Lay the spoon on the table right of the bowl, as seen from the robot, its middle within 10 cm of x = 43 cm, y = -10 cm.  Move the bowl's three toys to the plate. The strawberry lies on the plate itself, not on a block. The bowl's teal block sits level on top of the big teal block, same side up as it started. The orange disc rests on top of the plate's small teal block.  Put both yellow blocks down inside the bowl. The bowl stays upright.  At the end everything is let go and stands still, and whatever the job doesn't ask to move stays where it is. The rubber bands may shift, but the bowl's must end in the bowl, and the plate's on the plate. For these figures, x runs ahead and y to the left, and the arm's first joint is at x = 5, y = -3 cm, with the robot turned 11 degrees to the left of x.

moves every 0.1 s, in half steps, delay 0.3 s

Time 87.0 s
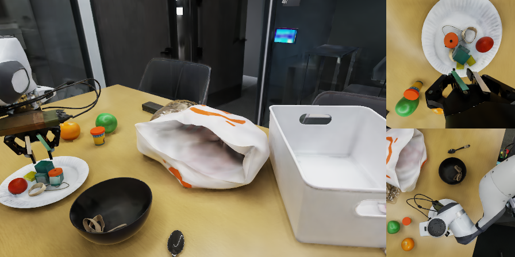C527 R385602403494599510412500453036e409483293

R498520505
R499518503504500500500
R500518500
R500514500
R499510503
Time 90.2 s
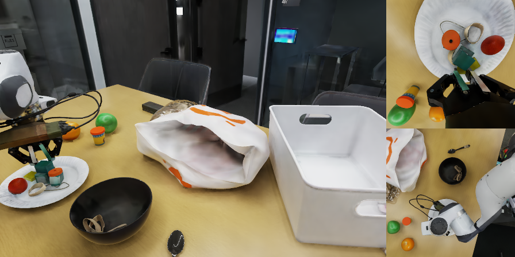C527 R385609404494599512412500453026e408484296

R492424506
R491408504
R489402501
R490430498
R489462496
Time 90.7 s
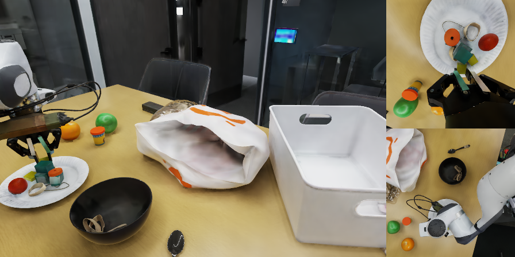C527 R384600405495599511412501453026e408483294

R489490494
R489504496
R490506498
R493506499
R497506499
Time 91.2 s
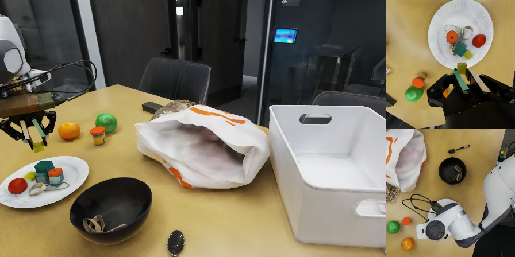C527 R384590405495599512412501453026e409481289

R500504500
hold
hold
hold
hold
